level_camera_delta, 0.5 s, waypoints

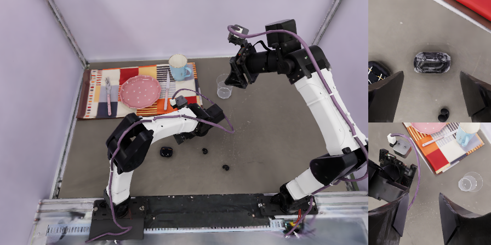R 118 596 507, -74 54 40, 49 2 87, 47. L -33 885 471, -37 75 54, 83 1 56, 87. Camera 951, -4 87 50, 100 5 0

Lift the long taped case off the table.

R500500500500500500501 L497525503499501500501
